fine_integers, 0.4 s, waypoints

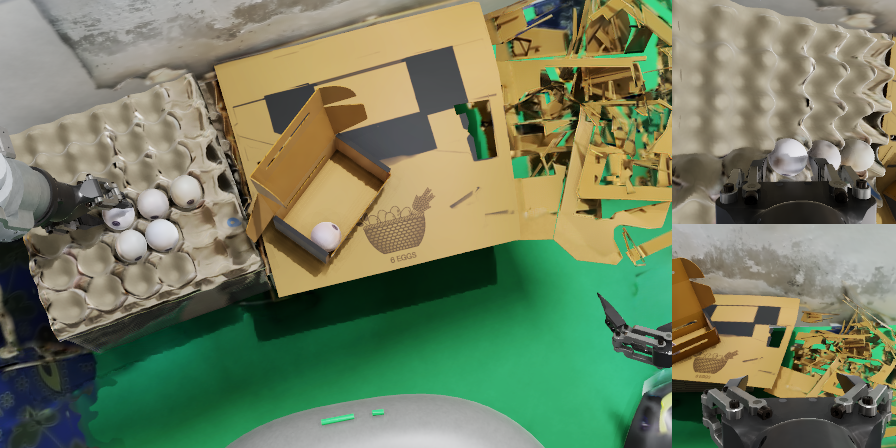R 298 -336 381, 78 21 -60, 25 -97 -1, 97. L 500 293 222, 11 -31 -95, 28 -90 32, 47. Camera 153 32 1382, 25 -3 -97, -12 -99 0
29788,-33572,38097,-26833,-3383,-13469,9660,49986,29328,22207,27819,4297,852,4730

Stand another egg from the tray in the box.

29788,-33572,38097,-26833,-3383,-13469,9660,49963,29116,21076,27833,4336,840,4642
